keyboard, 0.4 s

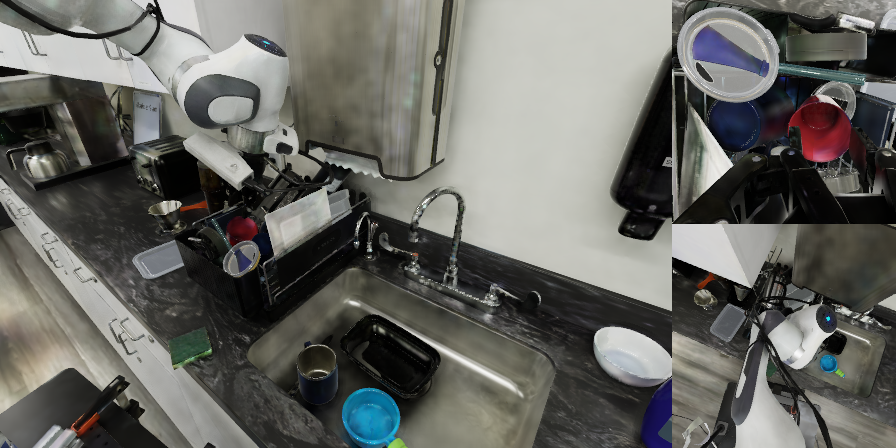R -224 340 668, -33 92 21, -76 -39 52, 41. Camera 742, -2 51 86, 100 4 0

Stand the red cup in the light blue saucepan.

> a10 r2 w19 e2
